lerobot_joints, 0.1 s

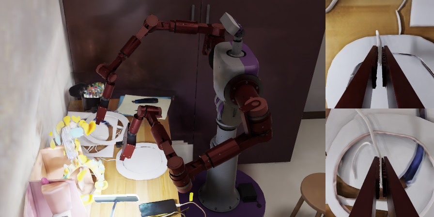R joints 6 89 126 53 -65 41 53, 681 -153 74, 34 -3 -94, -11 -99 -1, 2. L joints 18 75 -6 -93 -54 86 -73, 553 126 51, 34 -3 -94, -8 -100 1, 5. Camera 501 1496 1272, -9 -82 -56, -99 11 0
{"right_j1.pos": 6.4, "right_j2.pos": 88.7, "right_j3.pos": 126.3, "right_j4.pos": 53.1, "right_j5.pos": -65.1, "right_j6.pos": 41.0, "right_j7.pos": 53.2, "right_grip.pos": 2, "left_j1.pos": 17.9, "left_j2.pos": 74.8, "left_j3.pos": -5.7, "left_j4.pos": -93.3, "left_j5.pos": -53.7, "left_j6.pos": 85.6, "left_j7.pos": -73.3, "left_grip.pos": 5}

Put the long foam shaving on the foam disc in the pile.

{"right_j1.pos": 5.8, "right_j2.pos": 88.9, "right_j3.pos": 125.8, "right_j4.pos": 53.0, "right_j5.pos": -65.4, "right_j6.pos": 40.0, "right_j7.pos": 53.7, "right_grip.pos": 0, "left_j1.pos": 17.9, "left_j2.pos": 74.8, "left_j3.pos": -5.7, "left_j4.pos": -93.3, "left_j5.pos": -53.7, "left_j6.pos": 85.6, "left_j7.pos": -73.3, "left_grip.pos": 0}
